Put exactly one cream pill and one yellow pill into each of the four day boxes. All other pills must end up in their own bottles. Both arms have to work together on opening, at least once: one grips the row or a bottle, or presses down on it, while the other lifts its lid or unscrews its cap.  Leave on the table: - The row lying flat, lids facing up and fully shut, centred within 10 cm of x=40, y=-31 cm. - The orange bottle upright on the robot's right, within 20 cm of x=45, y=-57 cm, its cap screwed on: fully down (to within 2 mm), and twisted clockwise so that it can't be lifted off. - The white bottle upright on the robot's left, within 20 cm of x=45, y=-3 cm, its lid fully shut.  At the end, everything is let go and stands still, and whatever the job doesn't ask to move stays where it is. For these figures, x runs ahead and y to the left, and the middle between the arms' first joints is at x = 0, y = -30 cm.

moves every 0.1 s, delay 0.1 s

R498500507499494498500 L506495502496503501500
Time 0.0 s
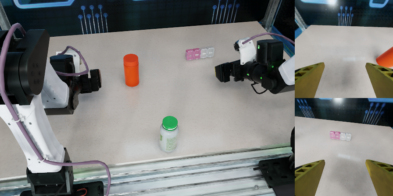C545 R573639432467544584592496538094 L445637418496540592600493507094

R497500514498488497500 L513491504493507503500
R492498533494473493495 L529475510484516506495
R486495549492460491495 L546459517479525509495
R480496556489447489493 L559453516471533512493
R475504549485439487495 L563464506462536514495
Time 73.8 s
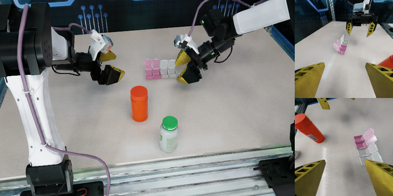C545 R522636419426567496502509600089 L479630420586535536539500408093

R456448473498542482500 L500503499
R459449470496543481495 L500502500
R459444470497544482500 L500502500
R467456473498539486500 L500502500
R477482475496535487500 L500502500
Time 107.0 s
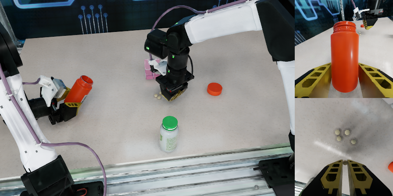C545 R522649402494600506580501560009 L447643394578524558556516419052

R498467589542521522500
R492467587541519522500
R488465583539517521500
R486467567531512518500
R486474552524508513500
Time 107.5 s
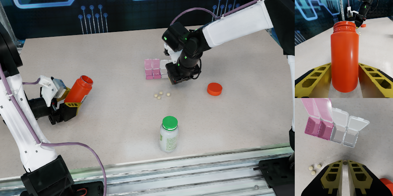C545 R526650426483589542591498542009 L447643394578524558556516419052

R488481536516505509500
R490489525511504505500
R493491518508503503500
R495488515508503503500
R495487513507503502500
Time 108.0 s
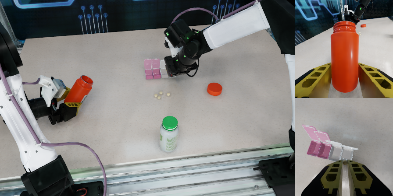C545 R524649434478582552592501538009 L447643394578524558556516419052

R496487512506502502500
R497487511506502502500
R496487511506502502500
R497488510506502502500
R497489508505502501500
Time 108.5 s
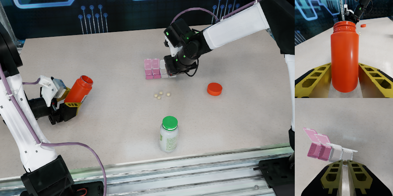C545 R523648436478581554593501537009 L447643394578524558556516419052

R497491506503501501500
R497492504
R496493503
R497495501
R499498499
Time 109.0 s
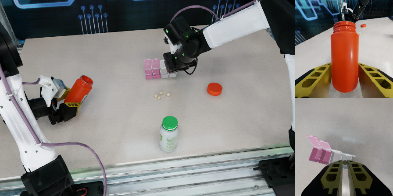C545 R523646438478579558593500536009 L447643394578524558556516419052

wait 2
R500503498
R501505497
R501506497
R501507497
R501507497500500500507
R502507497499500500507
R502508496499500500506
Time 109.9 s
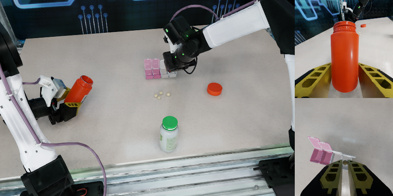C545 R522645438477578558593500536013 L447643394578524558556516419052

R503508496
R503508496
R502508496
R502503496
R501497497499501500500
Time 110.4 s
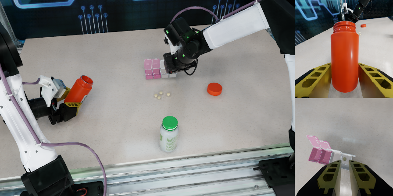C545 R523646437478578558593500536016 L447643394578524558556516419052

R501487492
R502479486499501499500
R502478476495493494500
R500476466491484490500
R494481458485470485508
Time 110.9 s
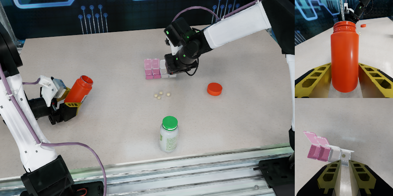C545 R525646435480581555593499536016 L447643394578524558556516419052

R489487454479459481508
R487493451475451478509
R489503445471447475505
R495519441469449473506
R502527438469453473500
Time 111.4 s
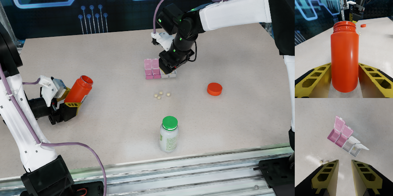C545 R518640427480593531568491573028 L447643394578524558556516419052

R508522447475465479500
R509514460481476486500
R507508472487486493500
R505508479490491496500
R502509482492493497500
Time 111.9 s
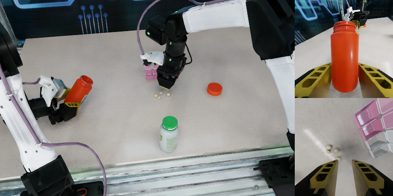C545 R518648417492599508541496591031 L447643394578524558556516419052

R502512483492495497500
R503515483492495497500
R502516483493496497500
R502516484493496498500
R501516485493496498500
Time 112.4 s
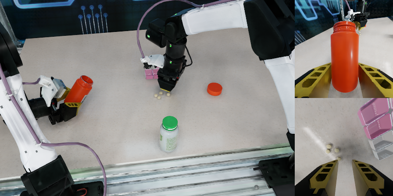C545 R519650416493600506539497592031 L447643394578524558556516419052

R500514486494496498500
R500513486494496498500
R501510485494496499500
R501508485494496499500
R501507485494496498500
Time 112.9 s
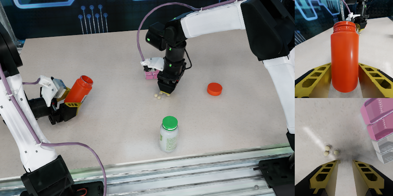C545 R519653416493600506539497592031 L447643394578524558556516419052

R501505486494496498500
R501505485494496498500
R500505486494496499500
R500505488495497499500
R502504490495498498500
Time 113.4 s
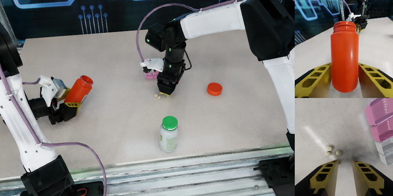C545 R518653415492600505537498593031 L447643394578524558556516419052

R504504493496500498500
R505504494497500498500
R504504495497500498500
R504503496498500497500
R504503497498500498500
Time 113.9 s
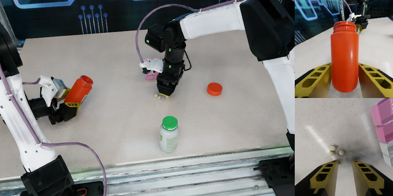C545 R517653414492600502536501593031 L447643394578524558556516419052

R504503497
R504503498
R504503498
R504503498
R504502499
R504500499
R504498500
R503496500
R503496502
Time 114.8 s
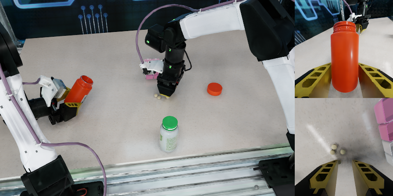C545 R518653413492600501535502594031 L447643394578524558556516419052

R502497503
R501497504
R500498504
R501498505
R500498505
R500498505
R501498504
R500498504
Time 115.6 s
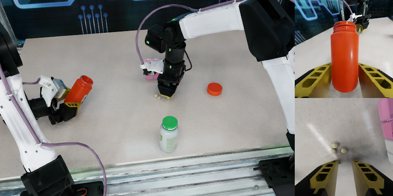C545 R518653412494600499535503594031 L447643394578524558556516419052

R500498504
R500498504
R500498504
R500498504
R500498504
R500498503
R499498503
R499498502
R499498502
R499498502
R499498502
R499498502
R499499502
R499498502
R499498502
R499498502
R499499502
R499499502
R499499501
R499499501
R500500501
R501502500
R502504499
R504505498
R505505497
R504505497
R504505497
R505505497
R505505497
R505505497
R505505497
R504505497
R505505497500500499470
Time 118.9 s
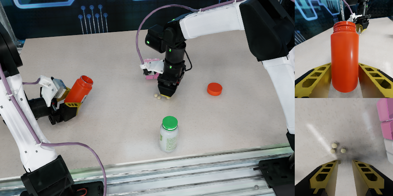C545 R518653412493600500535502594031 L447643394578524558556516419052

R505505497500500499470
R505506497500500499488
R505506496
R505505496
R505505496
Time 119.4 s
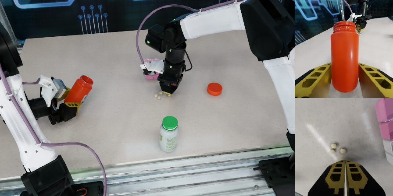C545 R518653413493600501535502594000 L447643394578524558556516419052

R505500496
R505495496
R505482496
R504469497
R504462497
R502458497
R502465498500502502500
R502471498501504503500
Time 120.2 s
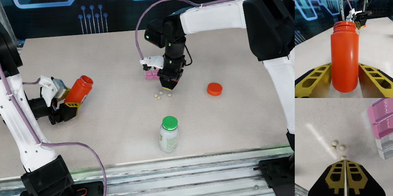C545 R519649413495600501535501594000 L447643394578524558556516419052

R500475508507515509500
R498476518513525514500
R495477530520536520500
R490477542525543525500
R485477550528547529500
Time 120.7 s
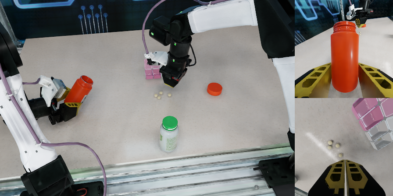C545 R521646415490599512553496585000 L447643394578524558556516419052

R483475554530549531500
R483475553528545530500
R483474551527541528500
R485477543521529523500
R487485536516520518500
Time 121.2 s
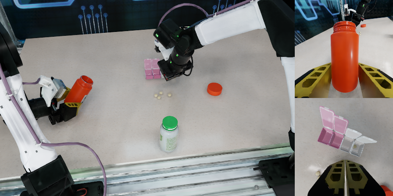C545 R519647429483587546588493546000 L447643394578524558556516419052

R491493525510512512500
R493501517506507508500
R497504511503505505500
R498504508502504504500
R499501507502503503500
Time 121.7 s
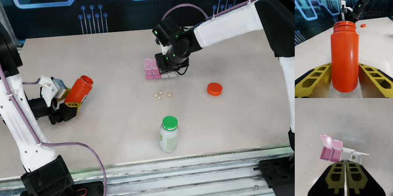C545 R516645434480580556593498536000 L447643394578524558556516419052

R499501507501503503500
R500502506501503503500
R500502506501503503500
R499501506501503503500
R499501504
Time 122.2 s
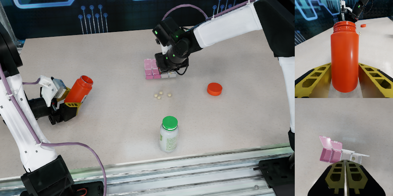C545 R516645435479579557594499535000 L447643394578524558556516419052

R499500502
hold
hold
hold
R501495500
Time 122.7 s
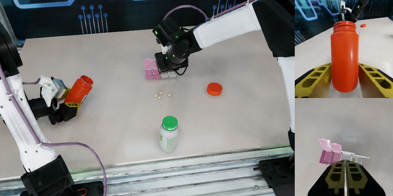C545 R516645436479579558594501533000 L447643394578524558556516419052

R501491500
R501486492496496497514
R502481484491493495507
R504484465480486489513
R505487448471480485507
R508495433463475482518
R512505422458472479513
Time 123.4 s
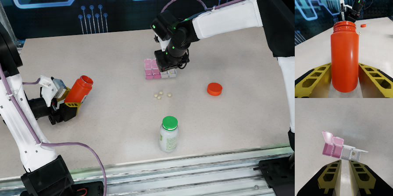C545 R517642431482588544591498541018 L447643394578524558556516419052

R513513427462475480511
R514517433466479482505
R511511447475485488500
R507501462483489493500
R503496473489492497500
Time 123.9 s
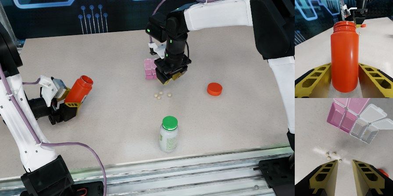C545 R520645417493599512581498558032 L447643394578524558556516419052

R500494478492494498500
R498494481493494499500
R498494481493495499500
R498495484494495499500
R501497488495497499500
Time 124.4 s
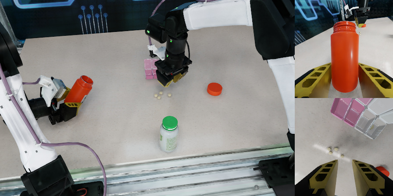C545 R520644413494600507579500562032 L447643394578524558556516419052

R503499493497499499500
R503500497
hold
hold
hold
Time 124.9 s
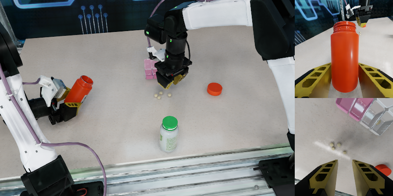C545 R520644411495600503577502563032 L447643394578524558556516419052

hold
R501502500
R501505499
R501511498
R501516497
R499518499
R497517502
R495516503503500502500
R495516503
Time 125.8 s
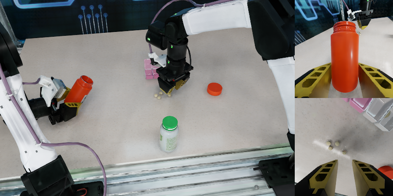C545 R521649409497600502577502563032 L447643394578524558556516419052

R496516503
R497516502
R497516502
R498515501
R498514501
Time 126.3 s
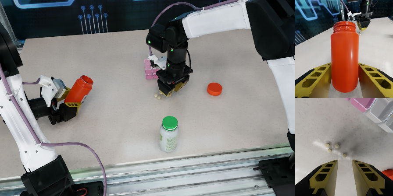C545 R521651410495600503577502563032 L447643394578524558556516419052

R499513500
R499512500
R499512500
R499512500
R500510500
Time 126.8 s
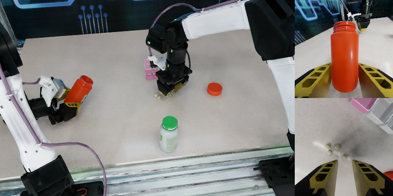C545 R521652410495600503577502563032 L447643394578524558556516419052

R500506500
hold
hold
hold
hold
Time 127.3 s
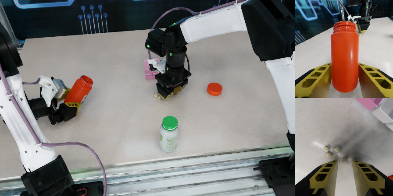C545 R520654410495600503577502564032 L447643394578524558556516419052

hold
R501499500500500500475
R501499500500501500475
R501499500500501500488
hold
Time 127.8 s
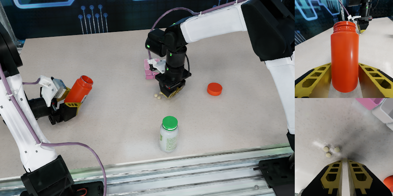C545 R520655410495600503577502563009 L447643394578524558556516419052

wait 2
R500494501
R500490501
R500478501
R499466501
R499458506503501502500
R498453511507503504500
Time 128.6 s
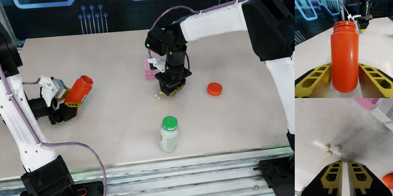C545 R520653410496600503578502563009 L447643394578524558556516419052

R497459524516509509500
R496462538525515513500
R493467553535521519500
R490472566541525522500
R486475568540523522500
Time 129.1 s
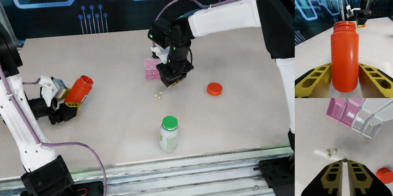C545 R520647415490597522585497553009 L447643394578524558556516419052

R484474569537521522500
R486474559529515519500
R490478550521511514500
R494483538515508510500
R497489529510505506500
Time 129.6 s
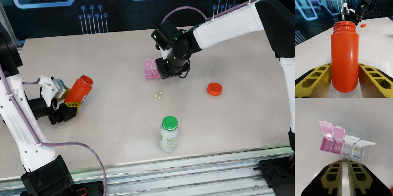C545 R517647430481584551593499537009 L447643394578524558556516419052

R498493522507504504500
R500496518505503503500
R501495517505503502500
R501493516505503502500
R502493516505503502500
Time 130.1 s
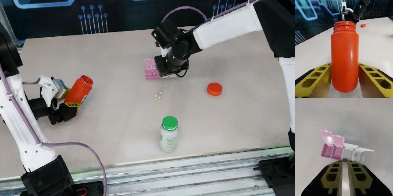C545 R516646432479581554593500536009 L447643394578524558556516419052

R502493515505503502500
R501494514504503502500
R500495509503502501500
R498496505
R497495503
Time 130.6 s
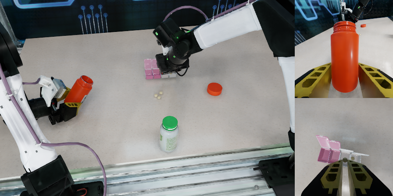C545 R517646435480579557594499533009 L447643394578524558556516419052

R497495502
R498497501
R499498500
hold
hold
hold
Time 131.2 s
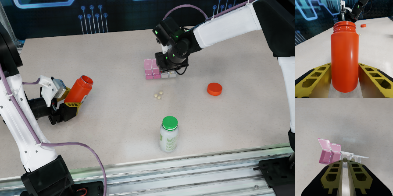C545 R516645436480578559594500533009 L447643394578524558556516419052

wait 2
R500504498
R499507498
R499508497
R499509497
R500508497499499500507
R501508497499500500507
R501508497499500500506
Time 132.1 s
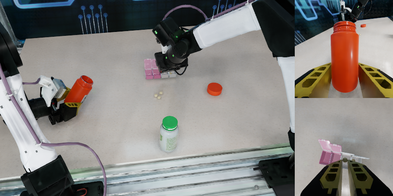C545 R516645437479578559594500533013 L447643394578524558556516419052

R501508496
R501508496
R501508495
R502506495
R502501495
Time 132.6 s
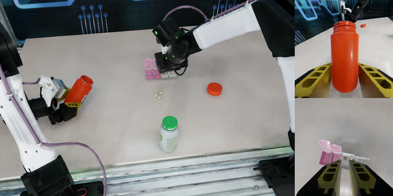C545 R516646437479578559595501533016 L447643394578524558556516419052

R501491493499502499500
R501483489499504500500
R501480480495509500500
R499475472491513501500
R496475467484523503507
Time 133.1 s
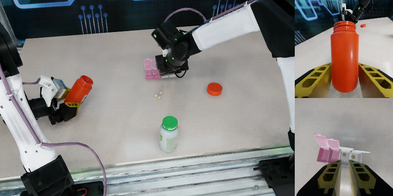C545 R517647434482580557596501529016 L447643394578524558556516419052

R495478466477531504507
R499488463471539504508
R506508456464542501505
R512521446459542499507
R513520443458540499500
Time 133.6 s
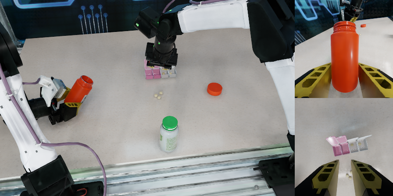C545 R510640427492591541598515487027 L447643394578524558556516419052

R512511448465533499500
R511503455471525498500
R511499466480516497500
R510497475486509497500
R511497480490505496500
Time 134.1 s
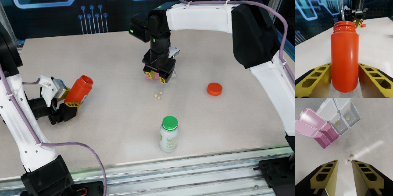C545 R510645416497599513587509452030 L447643394578524558556516419052

R510497484492502496500
R509497486493501496500
R509496487493500497500
R508497488494500497500
R507498491495500497500
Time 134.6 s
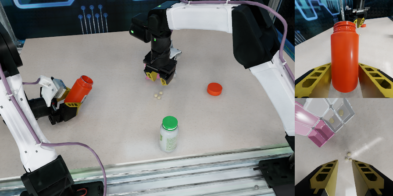C545 R510644414498600509586506449030 L447643394578524558556516419052

R506498494497500497500
R504499497
R503501498
R501502499
hold
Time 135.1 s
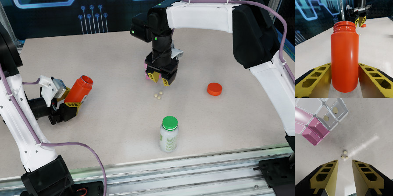C545 R512643412501600505586502449030 L447643394578524558556516419052

hold
hold
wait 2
R499501500501504501500
R499502500501508501500
R499506500501512501500
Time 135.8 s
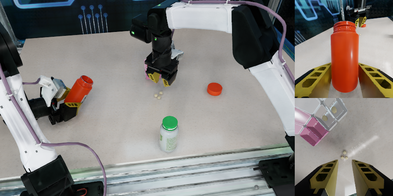C545 R512644412501600505585501447030 L447643394578524558556516419052

R499510499501515501500
R499515499501512501500
R498518499501509500500
R497518501501505501500
R496517502
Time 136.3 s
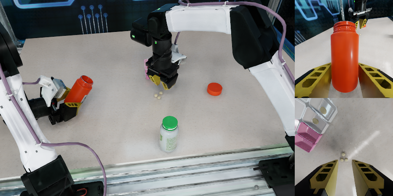C545 R513647411502600504577501436030 L447643394578524558556516419052

R497518501
R497517500
R497516501
R497515501
R497513500
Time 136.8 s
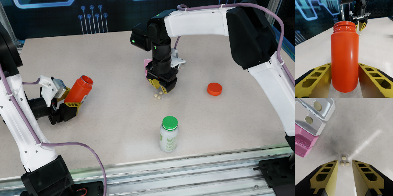C545 R512651411502600504575501434030 L447643394578524558556516419052

R498511500
R499509500
R499507500
R499507499
R499506499
